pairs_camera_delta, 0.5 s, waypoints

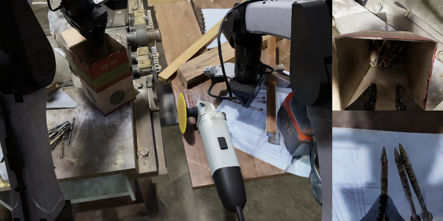R 210 -20 716, 17 69 70, 52 -67 53, 4. L -165 -167 644, 14 53 84, 65 59 -48, 22. Camera 567, -6 -64 -77

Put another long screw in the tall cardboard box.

R: position x=-44 y=-56 z=-55 rotation rx=+4.4 ry=+10.3 rz=+18.7 grip=-4 | L: position x=+53 y=-36 z=-23 rotation rx=+18.8 ry=+9.3 rz=-18.0 grip=+9
